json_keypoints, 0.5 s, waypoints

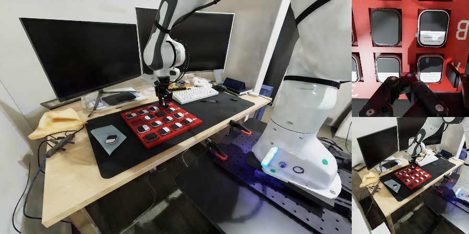R 549 32 24, -1 0 -100, 99 -12 0, 56. Camera -3 475 368, 61 -60 -52, -70 -72 1
{"arm": {"points": [549.6, 32.5, 144.2, 511.4, 36.7, 24.4, 586.6, 27.9, 24.0]}}

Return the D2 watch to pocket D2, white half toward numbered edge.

{"arm": {"points": [545.1, 50.9, 167.9, 506.7, 53.9, 48.0, 583.3, 47.8, 47.9]}}
